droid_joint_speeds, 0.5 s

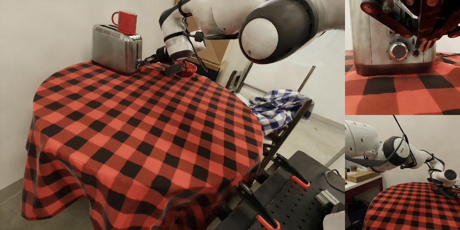R joints 4 81 -22 -44 99 150 -95, 917 -53 59, 74 33 -58, 40 -92 0, 0. Camera 168 407 345, 59 -60 -54, -59 -77 22

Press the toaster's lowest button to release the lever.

[-0.06, 0.01, 0.01, -0.01, 0.02, -0.04, -0.07, 1.00]
